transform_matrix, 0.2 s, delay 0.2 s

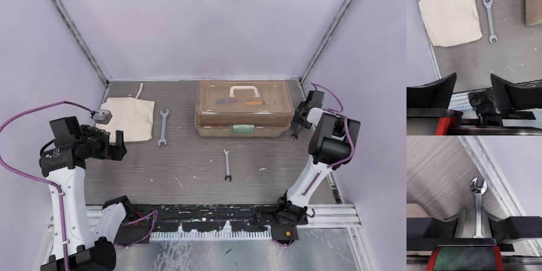R 443 -485 19, 52 -34 -79, -57 -82 -2, 43. L 208 335 218, 65 -12 -75, -18 -98 0, 90. Camera -112 -5 864, 49 1 -87, 0 -100 -1
right matrix: 0.639 -0.567 0.519 0.443 -0.458 -0.823 -0.336 -0.485 0.618 -0.023 -0.786 0.019; gripper: 0.043
left matrix: 0.735 -0.179 0.654 0.208 -0.136 -0.984 -0.116 0.335 0.664 -0.003 -0.748 0.218; gripper: 0.090

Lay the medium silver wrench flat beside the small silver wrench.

right matrix: 0.641 -0.559 0.526 0.445 -0.459 -0.828 -0.322 -0.486 0.616 -0.035 -0.787 0.007; gripper: 0.000
left matrix: 0.735 -0.179 0.654 0.208 -0.137 -0.984 -0.116 0.335 0.664 -0.004 -0.748 0.218
